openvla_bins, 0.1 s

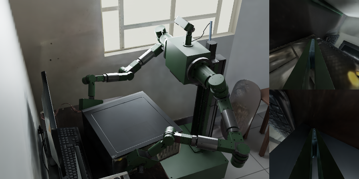R -271 212 1759, 0 99 -13, 72 9 69, 0. L -40 404 1402, -69 61 39, -66 -32 -68, 0. Camera 1201, 0 -83 -56

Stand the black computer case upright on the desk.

129 128 127 128 128 128 0 127 127 130 128 128 128 0
